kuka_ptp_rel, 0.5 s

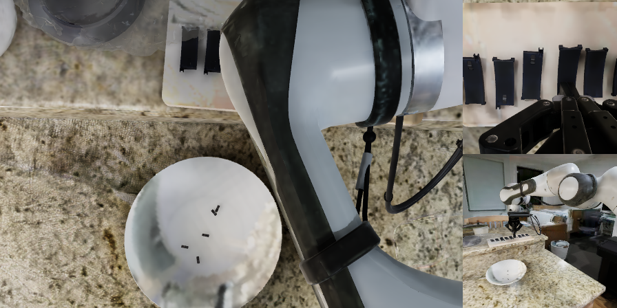R joints 5 49 8 -54 -5 104 16, 766 127 145, 0 1 -100, 7 100 1, 2. Camera 554 222 803, 12 1 -99, 3 -100 -1

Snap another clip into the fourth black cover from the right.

PTP_REL {A1 0.73, A2 3.36, A3 -0.06, A4 8.55, A5 -0.39, A6 -5.18, A7 -1.23}
GRIP(1.0)
